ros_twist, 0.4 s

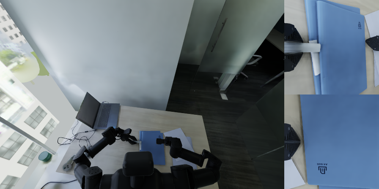R 376 -289 14, 26 -2 -97, 96 -7 26, 0. L 395 24 22, -9 -66 -75, -99 15 0, 20. Camera -80 -13 1254, 67 -3 -74, -4 -100 1

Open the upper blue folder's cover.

right_twist: {linear: {x: -0.004, y: 0.023, z: 0.000}, angular: {x: 0.00, y: 0.00, z: 0.00}}
right_gripper: {position: 0.000}
left_twist: {linear: {x: 0.000, y: 0.000, z: 0.000}, angular: {x: 0.00, y: 0.00, z: 0.00}}
left_gripper: {position: 0.000}
